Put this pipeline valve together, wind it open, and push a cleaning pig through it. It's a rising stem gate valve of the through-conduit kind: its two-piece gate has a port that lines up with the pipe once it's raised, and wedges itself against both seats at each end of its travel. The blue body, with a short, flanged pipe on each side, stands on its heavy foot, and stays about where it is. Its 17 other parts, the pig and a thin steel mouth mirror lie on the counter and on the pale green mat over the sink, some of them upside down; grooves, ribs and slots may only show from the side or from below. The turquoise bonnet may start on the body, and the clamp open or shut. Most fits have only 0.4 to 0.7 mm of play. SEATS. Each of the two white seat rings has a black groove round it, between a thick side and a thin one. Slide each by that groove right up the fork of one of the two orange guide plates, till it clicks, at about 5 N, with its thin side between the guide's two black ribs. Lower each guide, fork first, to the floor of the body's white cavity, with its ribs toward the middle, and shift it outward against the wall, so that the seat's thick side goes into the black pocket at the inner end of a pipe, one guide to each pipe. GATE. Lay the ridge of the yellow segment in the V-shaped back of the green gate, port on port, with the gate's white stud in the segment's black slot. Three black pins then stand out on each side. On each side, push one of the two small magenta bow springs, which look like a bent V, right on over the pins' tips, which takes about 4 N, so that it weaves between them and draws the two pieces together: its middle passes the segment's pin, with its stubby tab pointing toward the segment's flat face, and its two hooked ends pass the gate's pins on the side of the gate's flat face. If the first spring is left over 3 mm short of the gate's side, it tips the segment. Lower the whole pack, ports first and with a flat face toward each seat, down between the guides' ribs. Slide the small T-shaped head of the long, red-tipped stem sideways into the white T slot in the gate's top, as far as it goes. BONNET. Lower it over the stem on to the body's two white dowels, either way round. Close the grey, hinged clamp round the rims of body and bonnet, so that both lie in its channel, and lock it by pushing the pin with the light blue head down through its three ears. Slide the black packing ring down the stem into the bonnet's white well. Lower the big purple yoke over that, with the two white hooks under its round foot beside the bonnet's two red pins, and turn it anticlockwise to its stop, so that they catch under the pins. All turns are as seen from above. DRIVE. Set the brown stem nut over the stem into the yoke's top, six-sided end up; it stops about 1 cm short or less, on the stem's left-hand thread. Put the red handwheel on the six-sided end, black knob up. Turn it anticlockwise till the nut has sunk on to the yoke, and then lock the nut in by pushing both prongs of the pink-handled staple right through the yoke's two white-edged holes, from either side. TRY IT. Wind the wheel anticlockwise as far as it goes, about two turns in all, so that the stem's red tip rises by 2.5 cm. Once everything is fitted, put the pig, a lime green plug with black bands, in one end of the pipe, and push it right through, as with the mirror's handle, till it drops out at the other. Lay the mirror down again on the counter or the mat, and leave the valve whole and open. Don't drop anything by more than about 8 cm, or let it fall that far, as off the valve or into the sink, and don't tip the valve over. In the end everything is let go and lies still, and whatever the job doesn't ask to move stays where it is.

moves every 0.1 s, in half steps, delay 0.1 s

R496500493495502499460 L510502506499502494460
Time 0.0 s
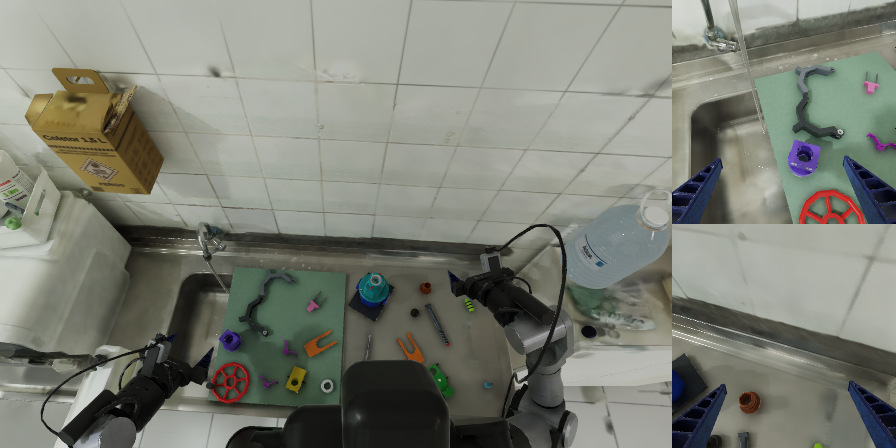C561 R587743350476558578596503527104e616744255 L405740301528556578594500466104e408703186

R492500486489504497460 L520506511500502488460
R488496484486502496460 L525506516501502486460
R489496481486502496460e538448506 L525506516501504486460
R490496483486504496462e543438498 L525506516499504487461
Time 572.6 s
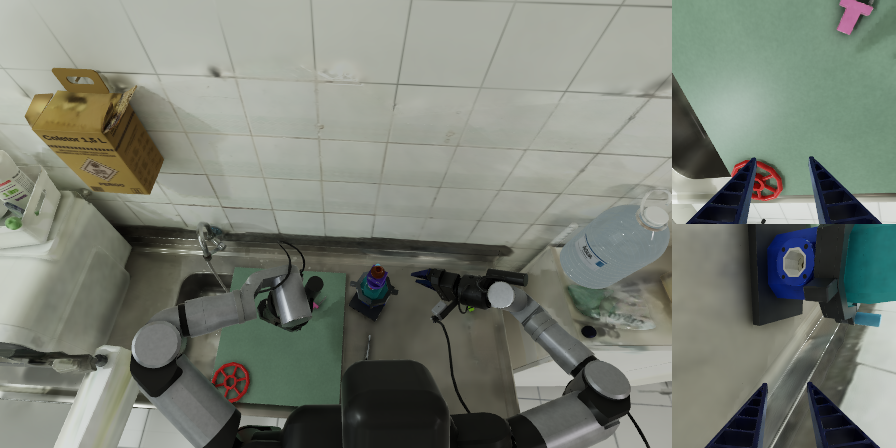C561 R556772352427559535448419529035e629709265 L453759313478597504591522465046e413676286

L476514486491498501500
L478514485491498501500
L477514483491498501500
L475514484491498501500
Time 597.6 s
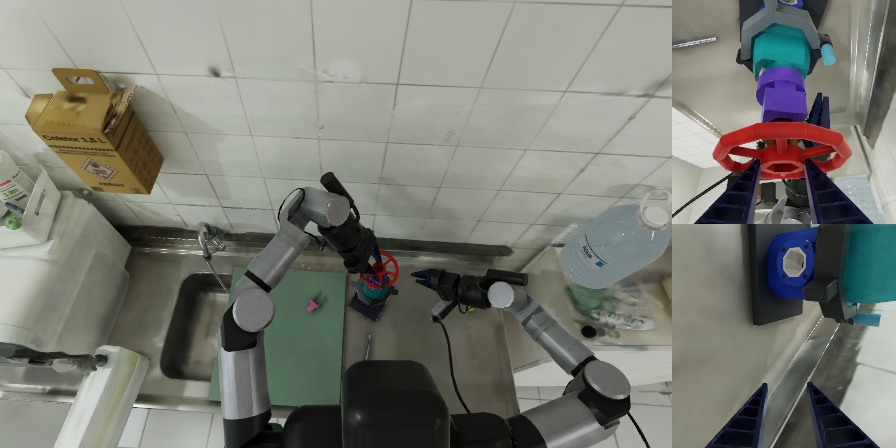C561 R556772352427559535448419529035e629709265 L525732344546587483535500594038e455680303

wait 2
L498504501
L498508501
L498508501
L500508500
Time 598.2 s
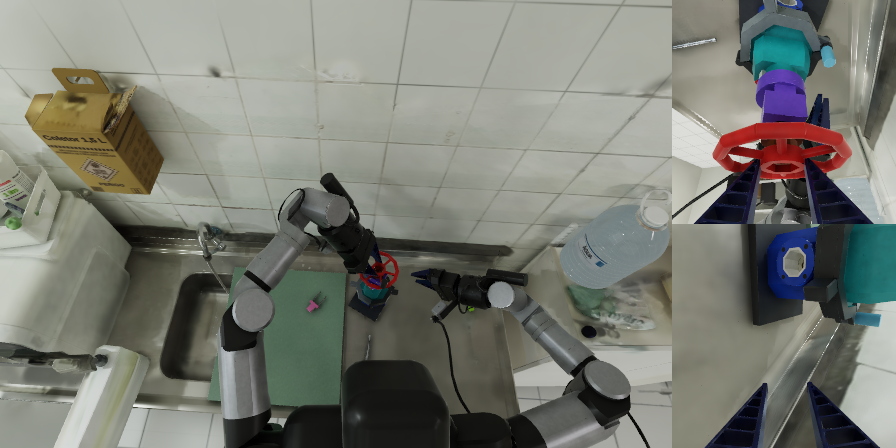C561 R556772352427559535448419529035e629709265 L525733344546587483535500594038e455680303

L500508500
L497508499
L498506501
L498508501
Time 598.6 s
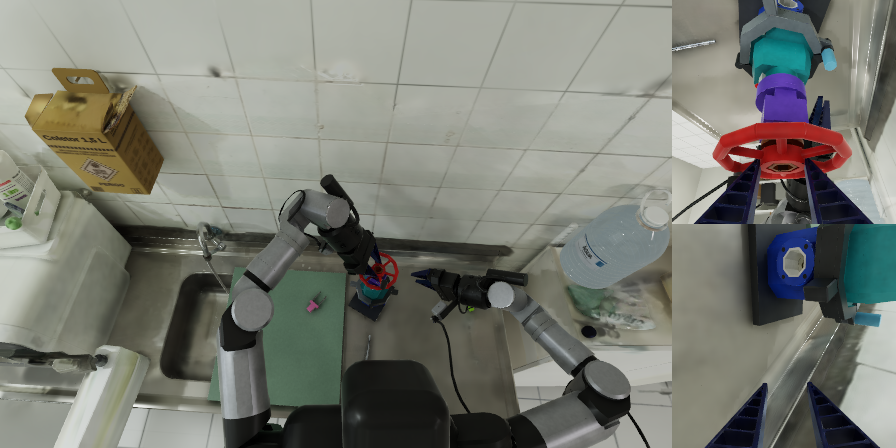C561 R556772352427559535448419529035e629709265 L524734344546587483535500594038e454681303

L500508500
L500506500
hold
hold
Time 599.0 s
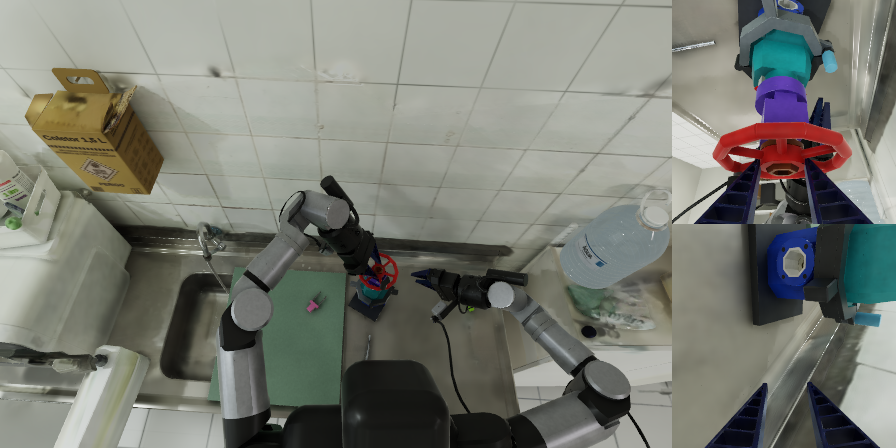C561 R556772352427559535448419529035e629709265 L524735344547587483535499594038e454681303

hold
hold
L500502500498500501514
L499502498498500501507
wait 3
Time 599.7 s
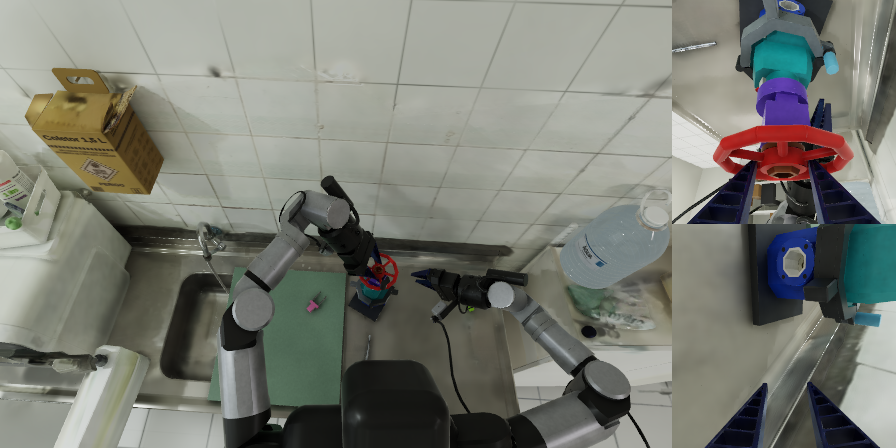C561 R556772352427559535448419529035e629709265 L524735344546587482535500594045e455681303

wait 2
R499488498503496498500 L498494501
R495476496505492497500 L497490502
R494468497507488496500 L498486501
R494470497509488495500 L500486500
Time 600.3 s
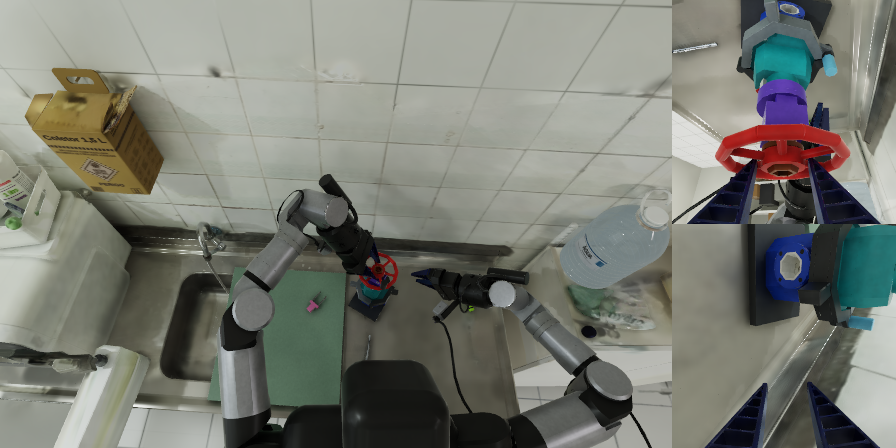C561 R555769351427560533445420524035e629707265 L523734344546587483534501594045e455681303

R495470499508490493500 L500486500
R495478496504494495500 L500490500
R495476496505492497500 L500488500502502499500
R494476494507490496500 L496484500
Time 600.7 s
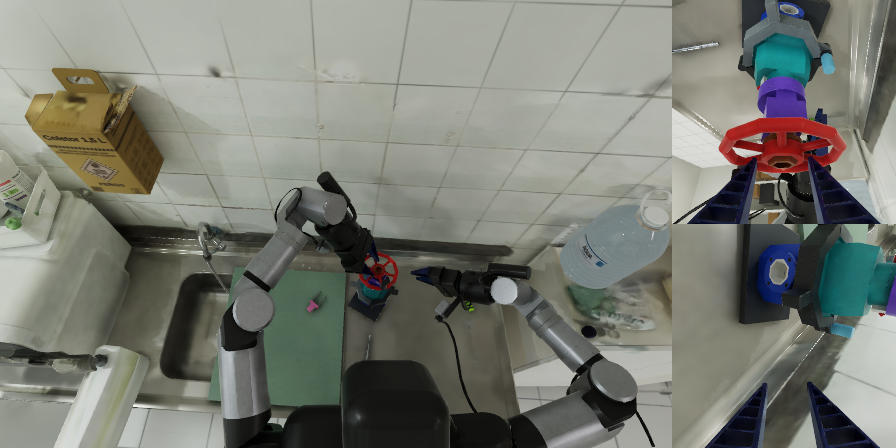C561 R554764351427561531441421517035e629704265 L522732344546587483535501594045e455680303

R494468497509490495500 L494480501502502499500
R494470494508490493500 L492480502502502499500
R494470494508490493500 L494480501
R495476496506492494500 L495484503502502499500
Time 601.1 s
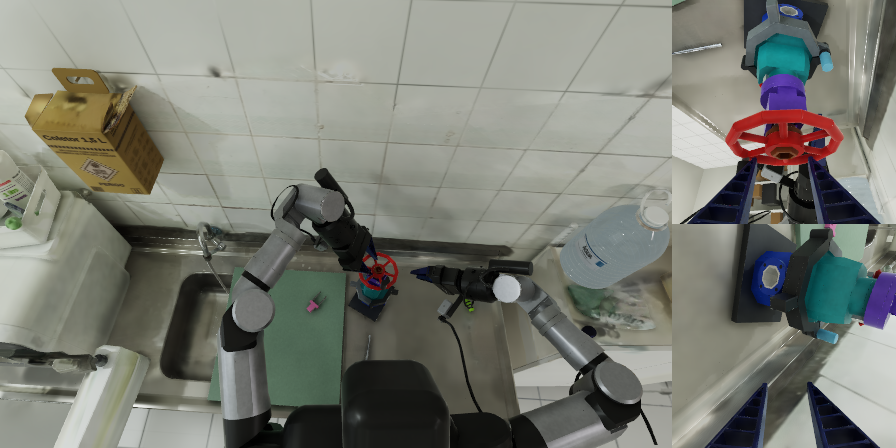C561 R553758350427562529437423509035e629702265 L521729345546587483536500593045e455679303

R494476497507490496500 L491488501505508501485
R494474494507490496500 L488492495508512502485
R494470494506490494500 L486492496508512502491
R494470494508490493500 L483494498508512502500
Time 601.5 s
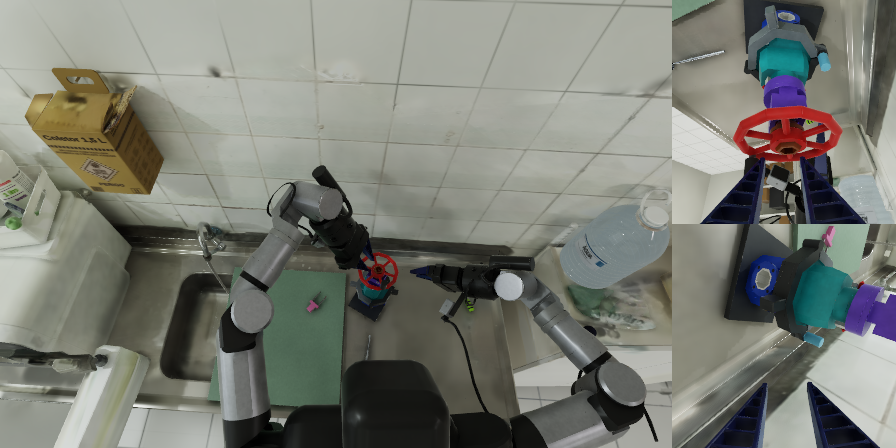C561 R552754348428564527434425501035e629700265 L518727345544589484542496591030e455678302

R493470495509490495500 L484494496508512502500
R494476494507492496500 L486494496505508501500
R494476494506490494500 L488496495507510500500
R494474494506488494500 L485498495508512502500
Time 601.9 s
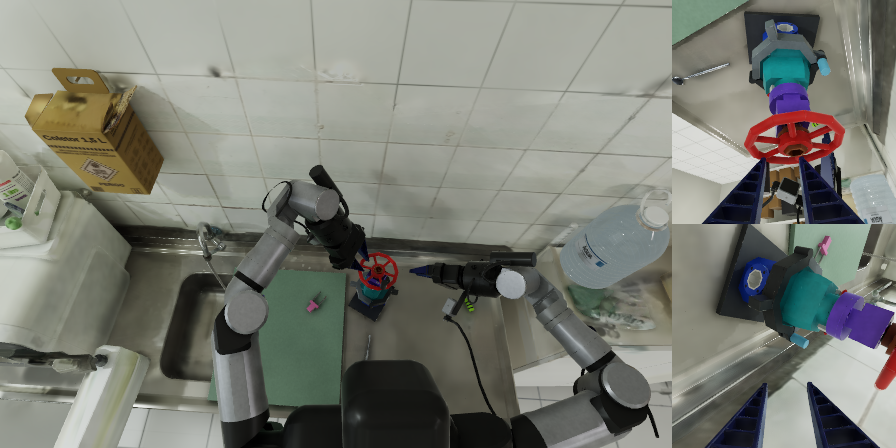C561 R551749347428565525432427493035e629697265 L515727344541590485548493588030e452677302

R494470497509490495500 L485498495508512502500
R493472495509490495500 L487498494508514502500
R493472492508488493500 L485500495510514501500
R495480496506492494500 L491498496507508500500
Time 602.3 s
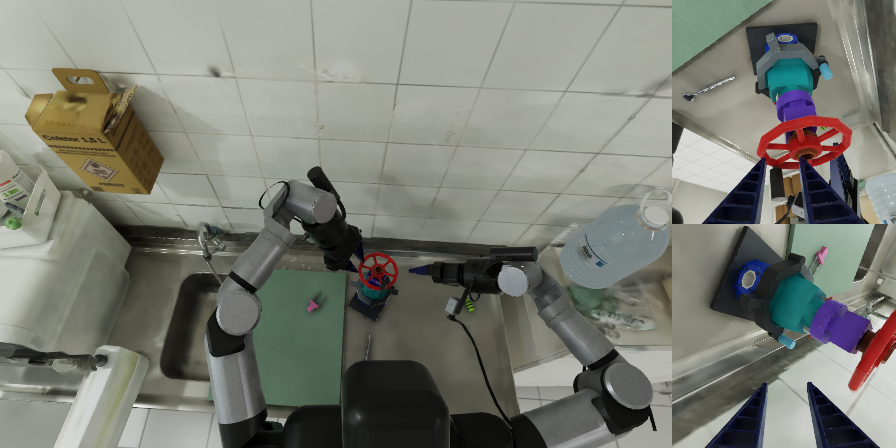C561 R549743345429567522430430484035e629695266 L511727343539591487556488582030e449675301

R496478498507492496500 L490500494505508501500
R495476491506490494500 L487504494508512502500
R493470492508490493500 L484504493510514501500
R492470493509488492500 L484506493508514502500e476508498
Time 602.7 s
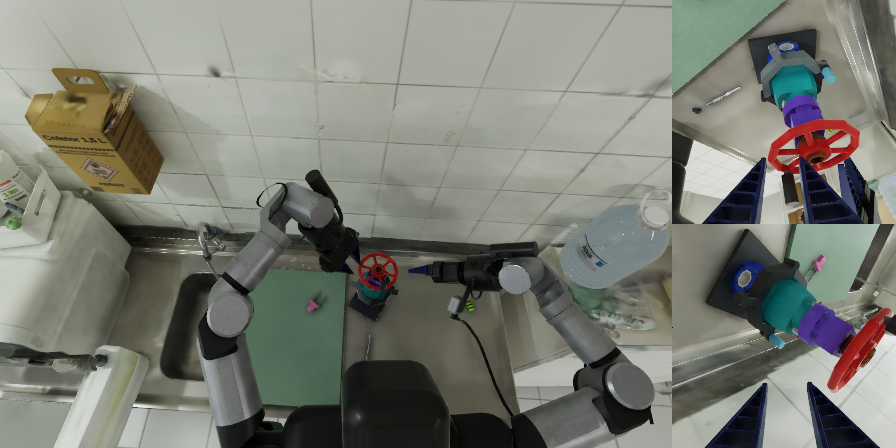C561 R548739344430568521428434477035e628694267 L508728342537592489561485577030e445675300

R492472493509488495500 L484506493508514502500e478510499
R492472493509488495500 L485506490507514500500
R492474493508488493500 L483508491510514501500
R492472493510488494500 L483512491510514501500
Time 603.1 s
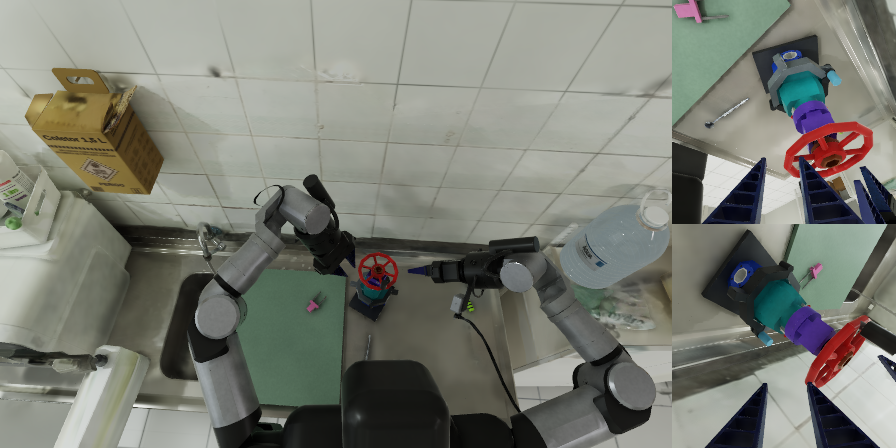C561 R547733342432571519428439467035e628692268 L504729341534594492569481570030e440675299

R491472492510488494500 L483510491510516501500
R493478492506490494500 L487508494507512500500
R492478493508488493500 L489508493507512500500
R492476493509486492500 L483512491510516501500
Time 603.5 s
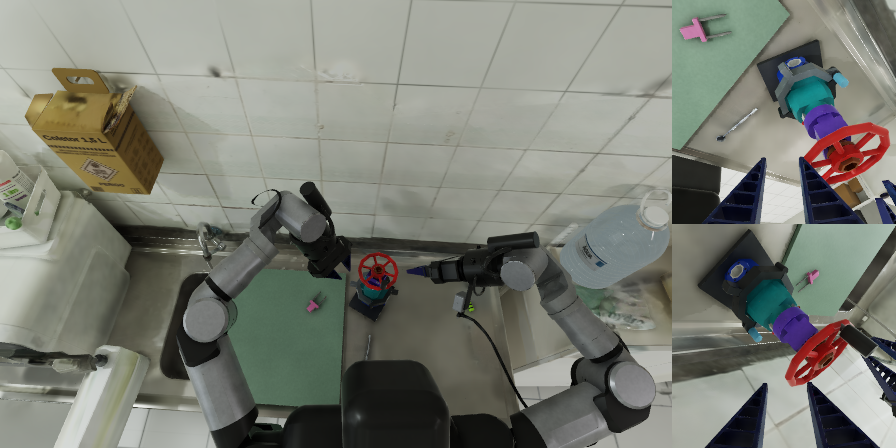C561 R545729341433573517429444458035e627691269 L501731340533594495575478562030e435675298

R489472493510486494500 L481514490513516502500
R489472493510486494500 L482514489511516503500
R490474490511486491500 L484516488510518501500
R488476491511486491500 L482518489512518500500
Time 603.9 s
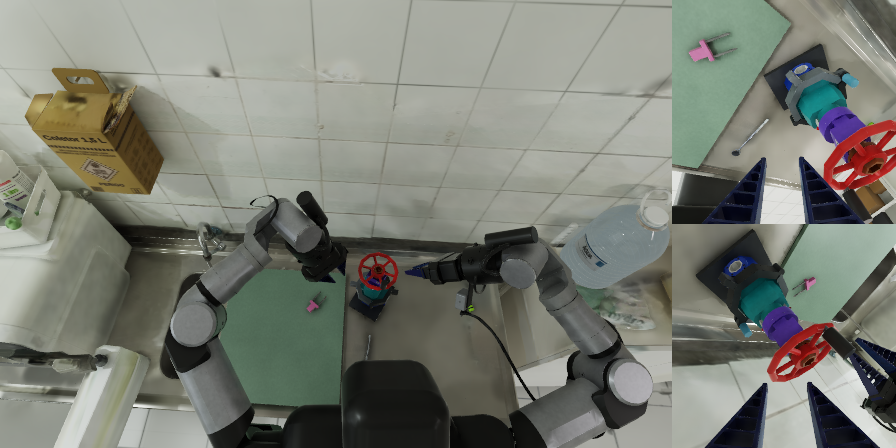C561 R543724339436575516431451447035e625690272 L497734338531595499582474551030e430676296

R487478489511484491500 L481520490513516502500
R489480493510486494500 L485516490510514501500
R490482494510486494500 L485516490510516501500
R491484492509486492500 L483518491511518503500
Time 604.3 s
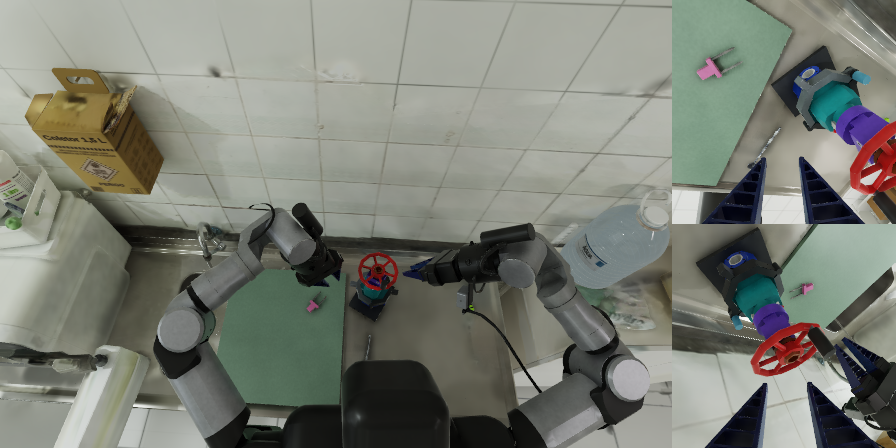C561 R541720337438577514434459436035e624689274 L493738337530595503587471539030e424676293

R488482491511486491500 L482520489511518503500
R489484493509486492500 L485518490510514501500
R488490491509486492500 L486520492510514501500
R489492493510486494500 L486520492511516503500e479516491
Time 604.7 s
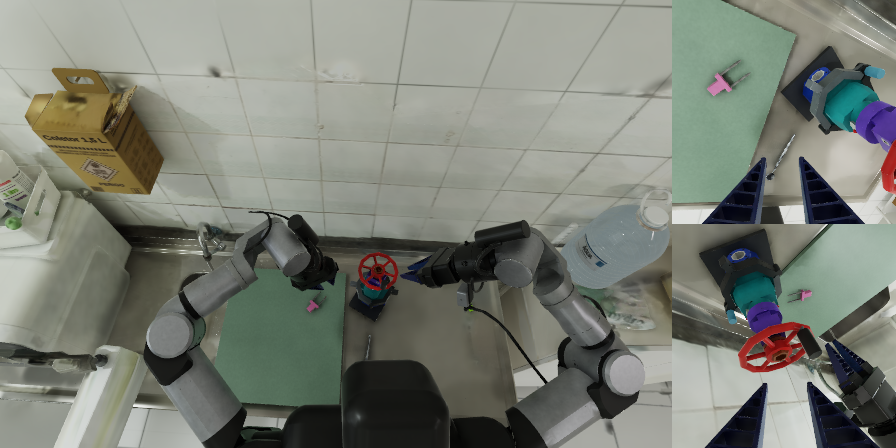C561 R539717335441580514439468428035e622688277 L489742336529595508592470527030e419678291

R488494491509484492500 L485522490511516503500
R488494491509486492500 L487520489510516501500
R487496494509486492500 L485522490511516503500
R488502491509486492500 L485522490511516503500
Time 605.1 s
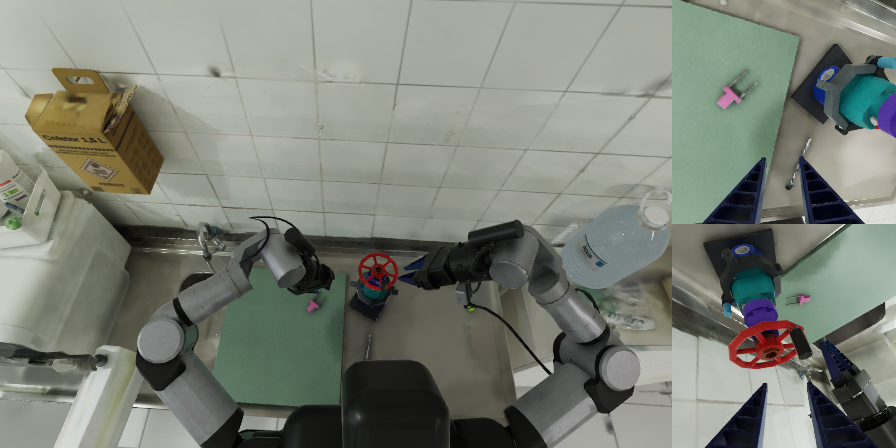C561 R536716333444582513446476419035e620687279 L486746334528595513594470514030e415680289

R486502492509486492500 L487524489511518503500
R489504493509486492500 L486524492509516504500
R487506494509486492500 L488524491508516502500
R487510494508486491500 L486524492511516503500
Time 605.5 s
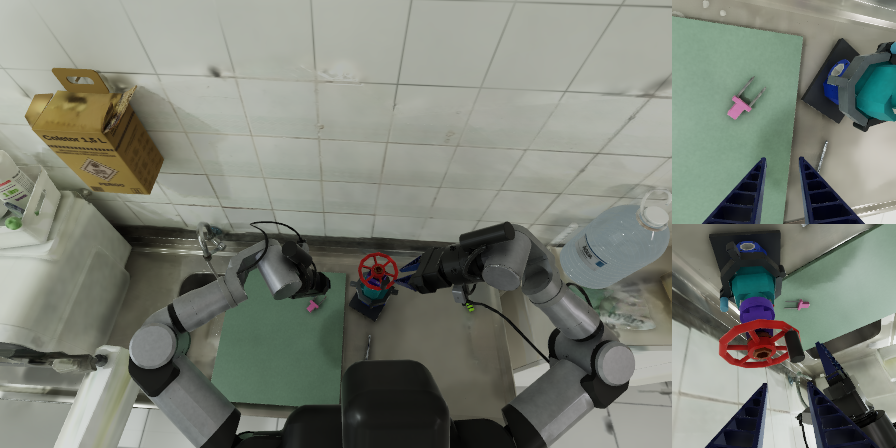C561 R534717332447584514453485413035e618687281 L483751333528595517596472500030e411681286

R486512492510484490500 L485526490511516503500
R487510494509486492500 L488524491508516502500
R487514494509486492500 L488526491509516504500
R488520495509484492500 L489526493511516503500
